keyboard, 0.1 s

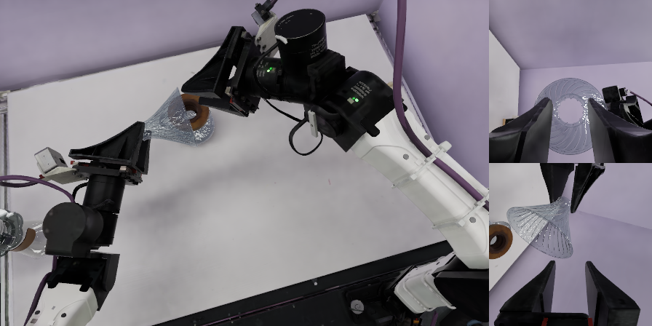R -73 431 267, -86 36 38, -42 -91 -9, 39. L -186 497 227, 10 -5 99, 1 -100 -5, 34. Camera 781, 0 95 32, 100 0 0

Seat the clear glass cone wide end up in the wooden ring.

R> x1 L> a1 x34
